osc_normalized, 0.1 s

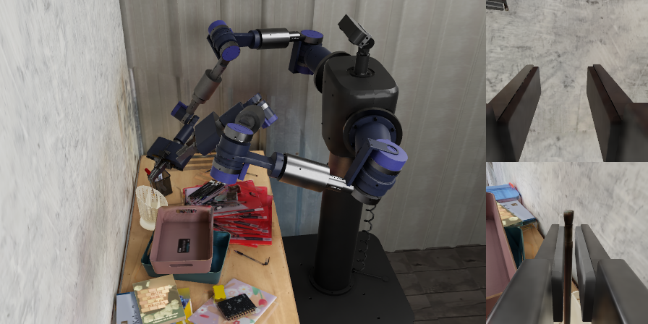R 664 -40 231, 53 81 -26, 85 -52 11, 6. L 552 65 389, 79 2 -61, -2 100 0, 28. Camera 492 1497 1333, -9 -82 -56, -99 10 0

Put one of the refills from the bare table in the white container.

[0.004, 0.003, 0.002, -0.001, -0.010, 0.002, 1.00, 0.000, 0.000, 0.000, 0.000, 0.000, 0.000, 0.40]
